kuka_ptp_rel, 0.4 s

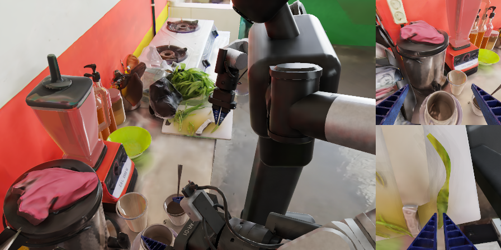R joints 23 -70 10 -139 -57 58 58, 163 -243 31, 11 25 -96, -93 36 -1, 12. L joints 87 59 49 -124 11 -41 32, 246 409 303, 88 -39 -28, -41 -91 -1, 103. Camera 138 718 823, 12 -75 -64, -99 -16 -1

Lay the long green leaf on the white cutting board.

R: PTP_REL {A1 -0.45, A2 0.57, A3 0.90, A4 1.28, A5 -0.14, A6 -0.48, A7 -1.06}
R: GRIP(25.5)
